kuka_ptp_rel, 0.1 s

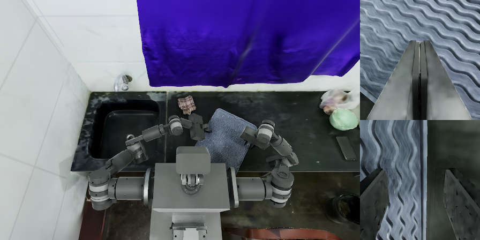R joints 145 -59 50 115 70 -126 -85, 304 -393 33, 1 0 -100, -52 -86 -1, 36. L joints -131 -107 158 -72 -44 55 15, 398 -146 31, 5 -75 -66, -100 -8 1, 0. Camera -122 36 1208, 46 1 -89, 0 -100 -1

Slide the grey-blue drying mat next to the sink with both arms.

R: PTP_REL {A1 -0.41, A2 0.12, A3 -0.07, A4 0.29, A5 -0.25, A6 0.20, A7 0.00}
R: GRIP(35.5)
L: PTP_REL {A1 0.08, A2 0.00, A3 0.00, A4 0.06, A5 0.01, A6 -0.09, A7 0.02}
